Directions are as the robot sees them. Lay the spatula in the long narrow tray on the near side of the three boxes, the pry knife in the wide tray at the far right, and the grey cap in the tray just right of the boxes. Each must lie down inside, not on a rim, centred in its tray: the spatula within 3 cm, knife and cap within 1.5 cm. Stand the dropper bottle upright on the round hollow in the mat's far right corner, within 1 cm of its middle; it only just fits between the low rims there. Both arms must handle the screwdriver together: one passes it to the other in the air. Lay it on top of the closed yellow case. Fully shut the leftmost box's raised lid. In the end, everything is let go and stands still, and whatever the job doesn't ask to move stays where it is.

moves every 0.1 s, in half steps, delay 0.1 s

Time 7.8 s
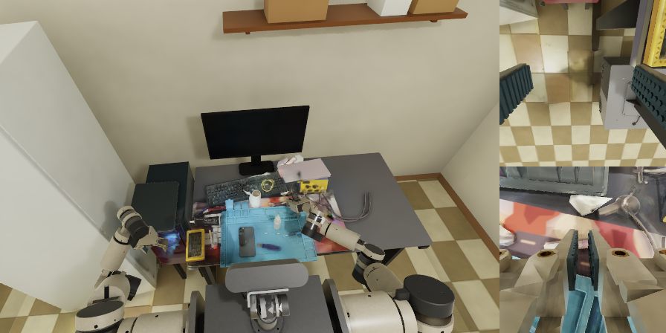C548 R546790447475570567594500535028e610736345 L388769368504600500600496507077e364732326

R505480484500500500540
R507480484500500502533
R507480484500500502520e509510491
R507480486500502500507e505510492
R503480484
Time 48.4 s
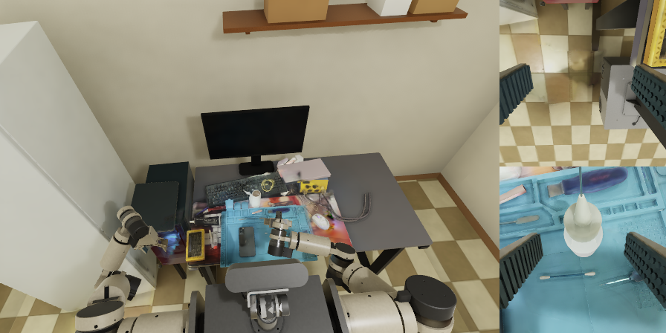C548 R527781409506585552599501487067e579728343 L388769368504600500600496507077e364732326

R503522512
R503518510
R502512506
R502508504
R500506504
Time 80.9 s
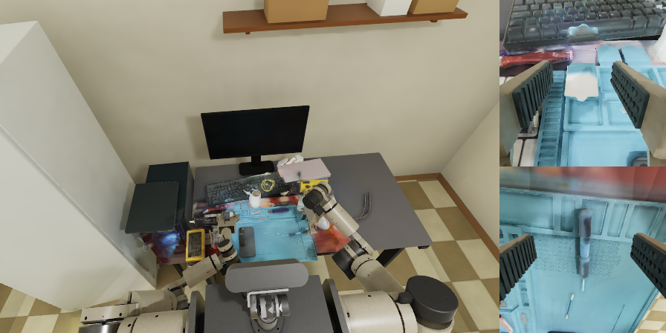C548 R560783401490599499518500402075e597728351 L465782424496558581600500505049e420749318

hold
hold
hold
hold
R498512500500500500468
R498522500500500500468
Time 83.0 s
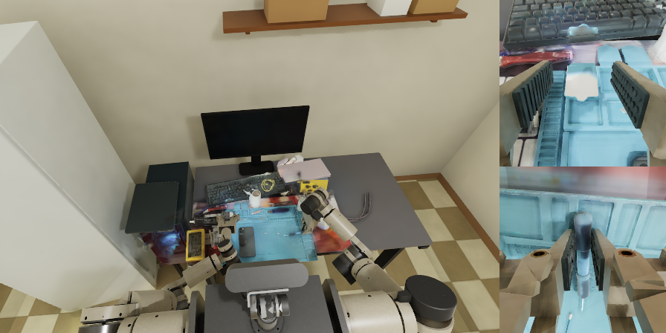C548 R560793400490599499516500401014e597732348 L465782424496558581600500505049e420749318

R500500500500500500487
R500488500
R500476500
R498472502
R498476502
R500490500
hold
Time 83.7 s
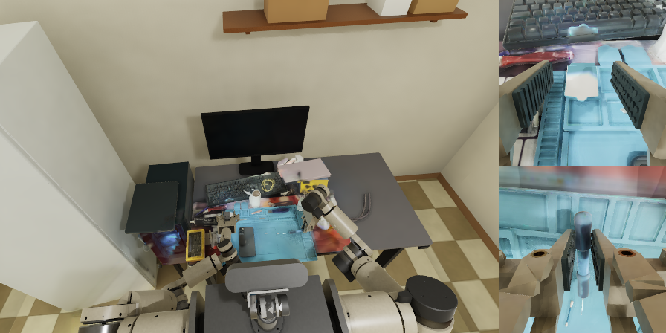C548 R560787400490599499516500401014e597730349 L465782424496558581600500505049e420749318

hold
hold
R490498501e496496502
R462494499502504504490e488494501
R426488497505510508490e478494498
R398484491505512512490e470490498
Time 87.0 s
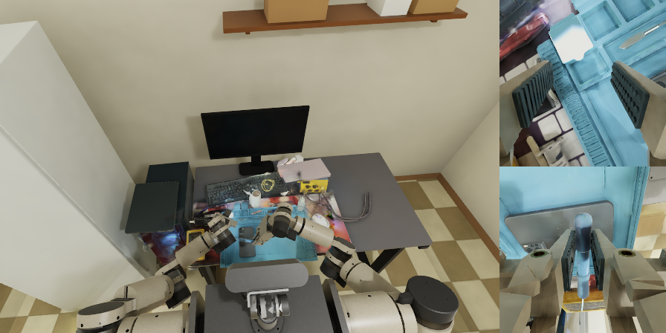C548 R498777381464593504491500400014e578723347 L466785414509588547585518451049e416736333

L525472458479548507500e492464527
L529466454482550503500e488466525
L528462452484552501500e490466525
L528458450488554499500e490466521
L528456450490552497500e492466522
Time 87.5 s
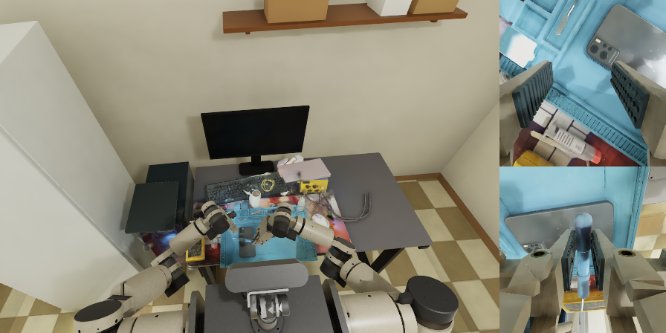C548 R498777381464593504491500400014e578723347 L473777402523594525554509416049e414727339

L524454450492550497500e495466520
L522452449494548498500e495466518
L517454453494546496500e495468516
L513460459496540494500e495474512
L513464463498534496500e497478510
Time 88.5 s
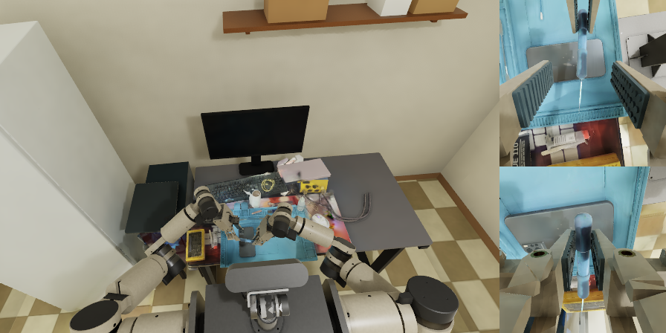C548 R498777381464593504491500400014e578723347 L480760382536593497492500400049e411715345

hold
hold
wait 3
L504512498500502500490
L506522498500502500490
L506522498500500500493
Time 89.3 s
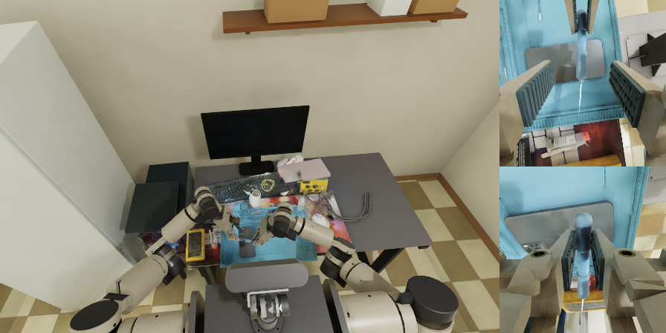C548 R498777381464593504491500400014e578723347 L481762382536593496490500400041e411716345

L506520498
L506520498e488500501
L506518498e486498503
L500512500
L502512500
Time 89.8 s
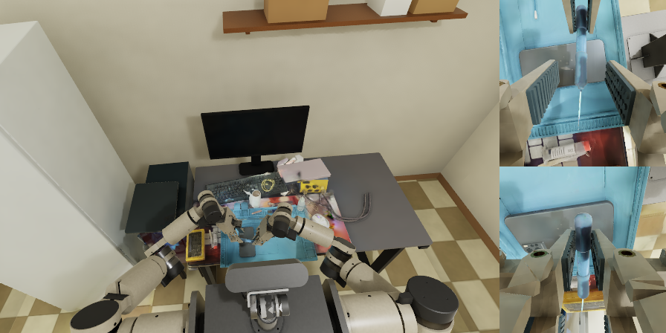C548 R498777381464593504491500400014e578723347 L483766382536593496490500400040e410717345

L504514500
L504512498
L502510498
L502510500
L502508500
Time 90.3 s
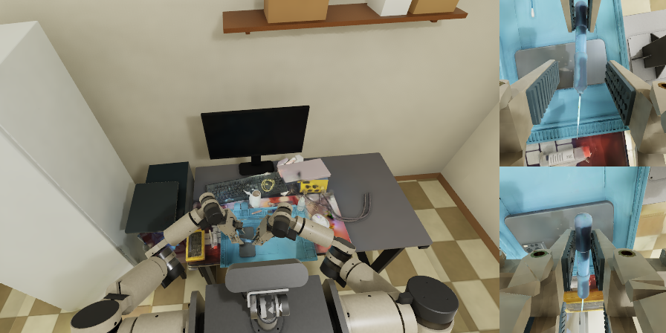C548 R498777381464593504491500400014e578723347 L483769382536593496491500400040e411718344

L502508498
L502508500
L502506500
L502506498
L502506500
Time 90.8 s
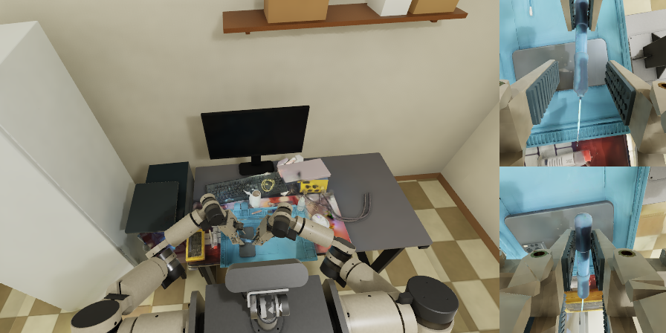C548 R498777381464593504491500400014e578723347 L484771381536593496491500400040e411719344

L502504500
L502504500
L502504500
L500504498
L500506498
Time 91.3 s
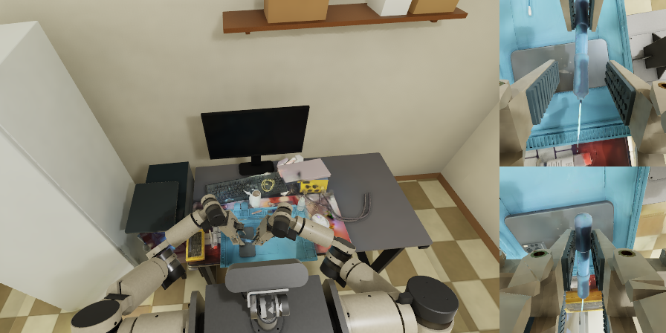C548 R498777381464593504491500400014e578723347 L484772381536593496490500400040e411719344

L502506500
L502504500
L502504500
L502506500
L500504500
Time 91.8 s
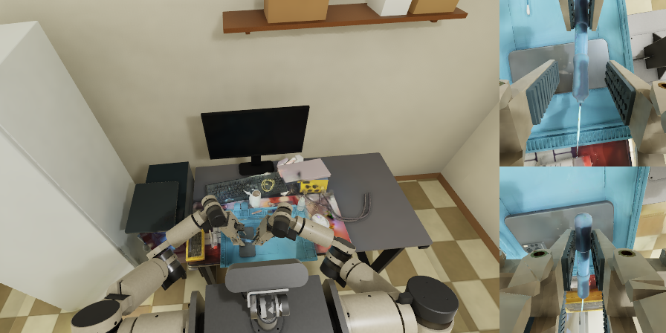C548 R498777381464593504491500400014e578723347 L485774382536593496491500400040e411720344

L500502500500500500460
L500500500500500500460
L500500500500500500473
L500500498500500500487
L500500498500500500487
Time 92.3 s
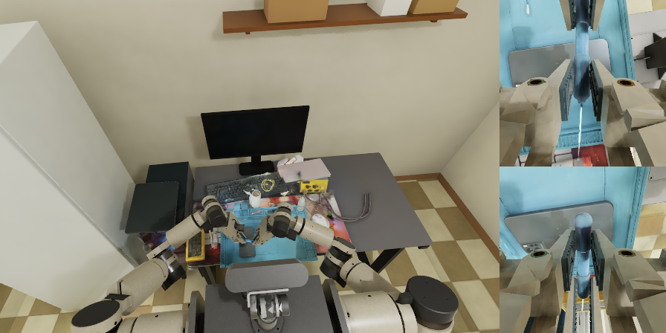C548 R497777381464593504491500400014e578723347 L485774382536593497491500400013e412720343

L500500500500500500487
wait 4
R500500500500500500517
R500500500500500500517
R500500500500500500514
hold
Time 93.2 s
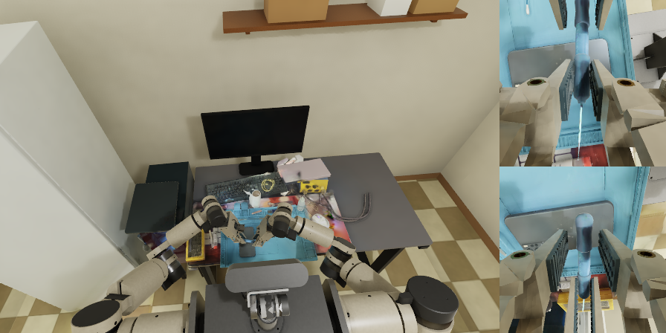C548 R498777381464593504491500400029e578723347 L485774381536593497491500400013e411720343

hold
hold
hold
R504488498500500500540
R508478499500500500540
R510474501500500500534
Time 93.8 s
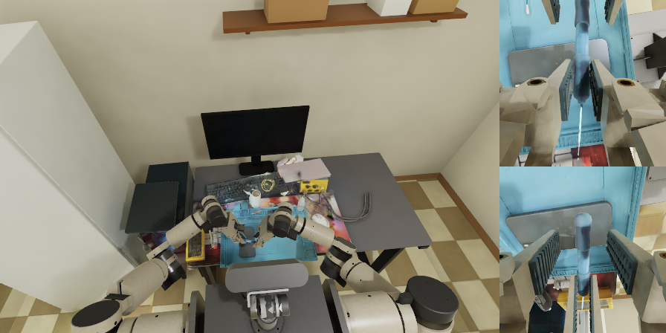C548 R499774380464593504491500400060e579723347 L485774381536593497491500400013e411720343

R508476501500500500516
R508476501500500502505
R510476499
R510476499
R508478501
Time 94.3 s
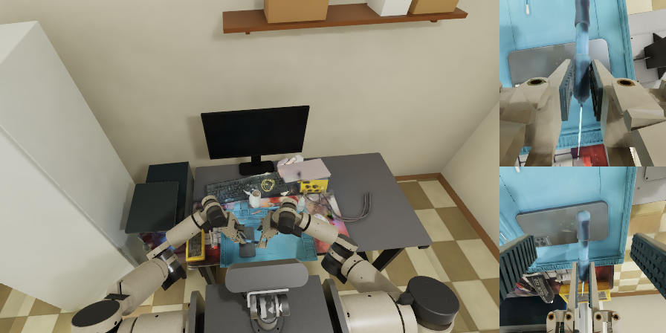C548 R501768380463593503491500400075e580721349 L485774381536593497491500400013e411720343

R502488500
hold
hold
hold
L498502500500498500490e498504498
L496506504502494502490e498512494
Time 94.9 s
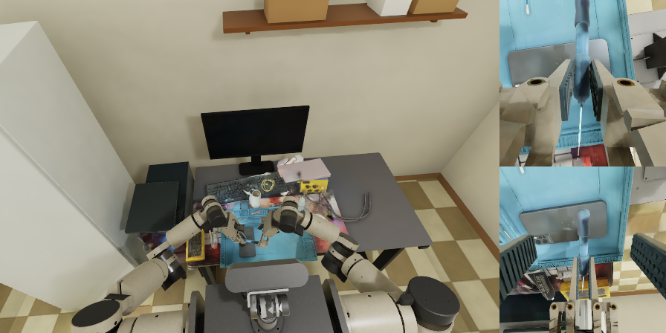C548 R502766380463593504490500400075e581720350 L485774381536593497491500400013e412721343

L491512507504488502490e501522490
L487516509506482502490e501532484
L483520513506476504490e504538478
L481520517508470505490e506542474
L477518516510464503490e504548468
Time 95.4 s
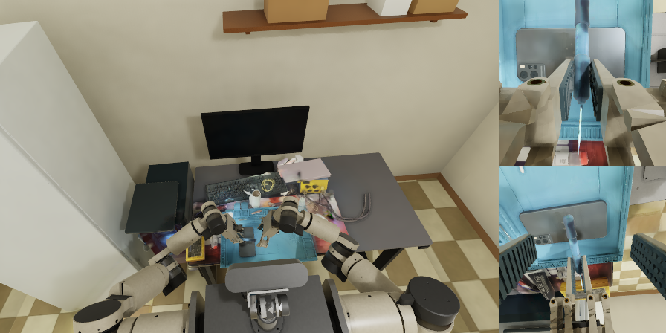C548 R502766380463593504491500400075e581720350 L481778385532594510511506401013e412729338

L471516516510458501490e503552462
L465512518508452497490e505552458
L457506517508448495490e505554452
L449504512511444493490e506552448
L441502508511440491490e504552444
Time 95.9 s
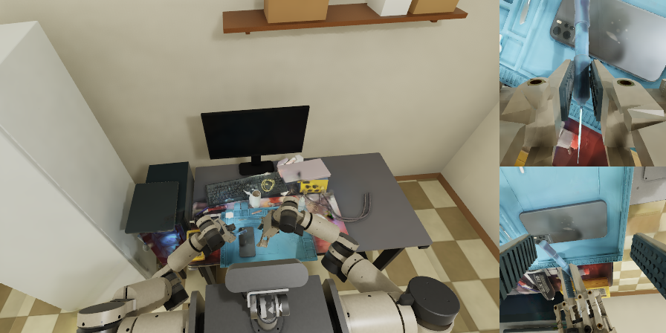C548 R502766380463593504491500400075e581720350 L471780391525592531552514416013e413742328

L430500501507438488490e506546442
L424498495507436486490e506542442
L421498488507436486490e506540442
L417500482505440484490e506534444
L418502476505444484490e504530446
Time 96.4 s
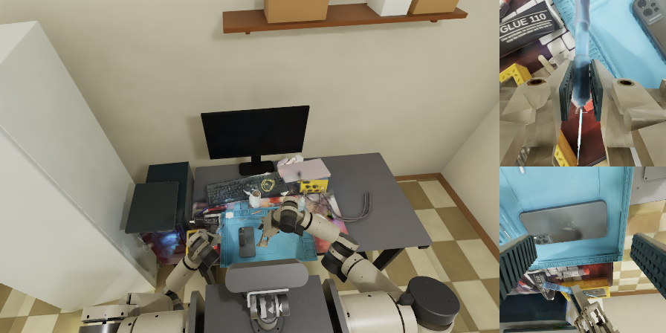C548 R502766380463593504491500400075e581720350 L450779390510586549592511463013e415753313

L422504472503448488490e505524452
L432504471503454490490e505518460
L444502474503462490490e502514466
L457504479503474492490e504510474
L477502488500486496490e501506484
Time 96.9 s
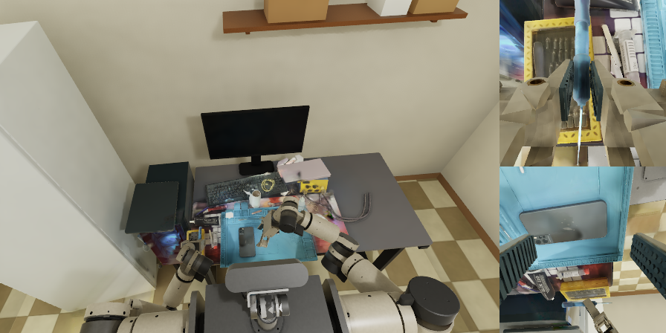C548 R502766380463593504491500400075e581720350 L431779384496584554600501506013e416759302

L490502493498494500490e500500498
L498500500
hold
hold
hold
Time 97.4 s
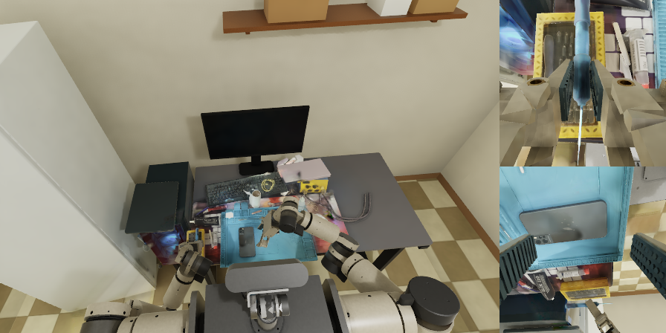C548 R502766380463593504491500400075e581720350 L429780383494584553600501510013e416760300

L498510502502496498490
L500522502502492500490
L500524500498492500490
L500516502e484502503
L500510502e477502506
L498506502
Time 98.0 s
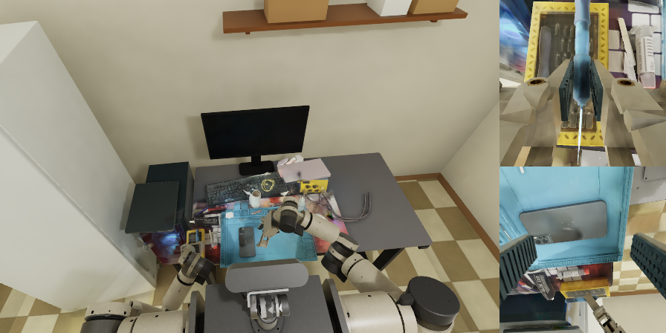C548 R502766380463593504491500400075e581720350 L429784383492584553599500515013e415760299

L500506500
L500506500
L498504500500498500517
L498500500500498500517
L500500500500500500514
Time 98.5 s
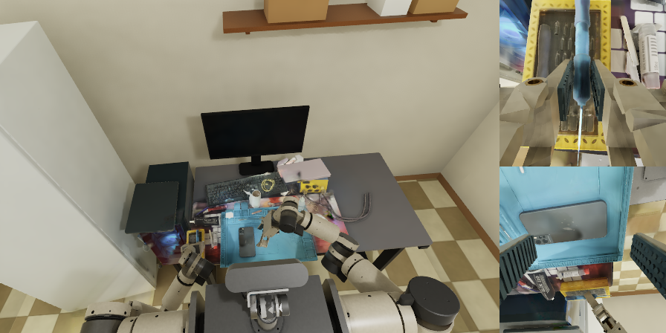C548 R502766380463593504491500400075e581720350 L429785384492584553599500515021e414761299

hold
hold
hold
hold
L500488498500500500533
L500476498500500500533
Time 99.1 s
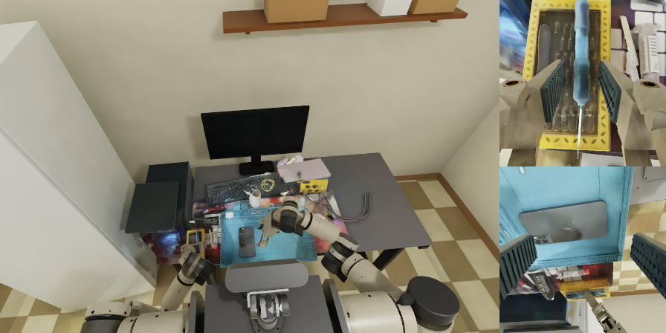C548 R502766380463593504491500400075e581720350 L429784383492584553599500515040e414760300

L502472498502500500522e496492522
L502472498502500500505e496492522
L500472500
L500472498
L502484500
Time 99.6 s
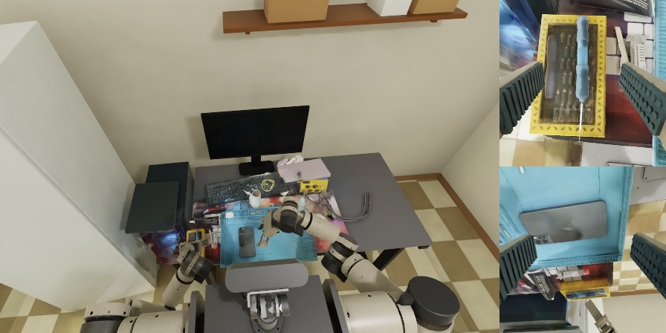C548 R502766380463593504491500400075e581720350 L429777382492584554599500515062e414759303

L502496502
hold
hold
hold
hold
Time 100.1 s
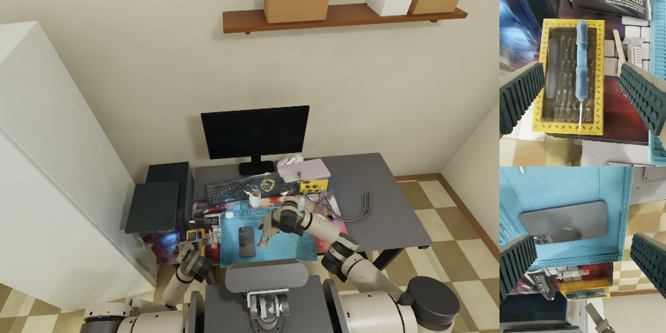C548 R502766380463593504491500400075e581720350 L429776383492584554599500515062e415758304

hold
hold
hold
hold
hold
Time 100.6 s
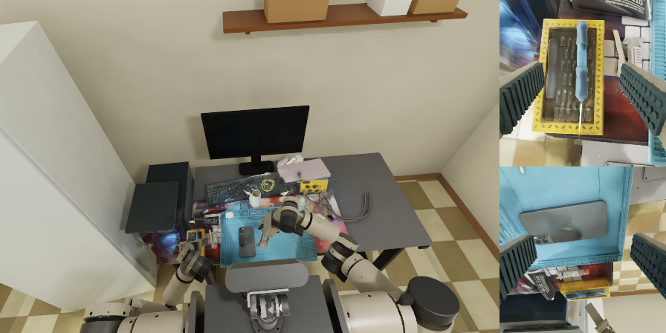C548 R502766380463593504491500400075e581720350 L429776383492584554599500515062e415758304

hold
hold
hold
hold
hold
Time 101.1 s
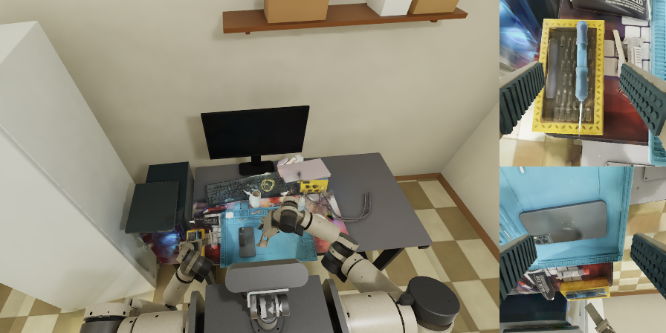C548 R502766380463593504491500400075e581720350 L429776383492584554599500515062e415758304

done
